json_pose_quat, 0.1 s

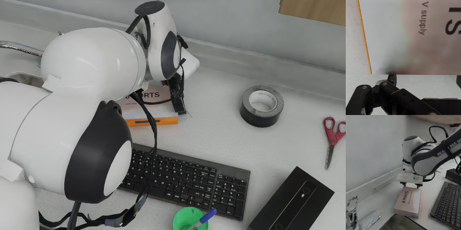R 694 -94 15, 7 -21 -97, 94 35 -1, 81. Camera 76 -250 808, 57 17 -80, 28 -96 0
{"arm": {"position": [0.694, -0.094, 0.015], "rotation": [0.090, 0.568, 0.816, -0.069], "gripper": 0.081}}

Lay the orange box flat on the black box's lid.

{"arm": {"position": [0.685, -0.064, 0.020], "rotation": [0.108, 0.503, 0.855, -0.062]}}
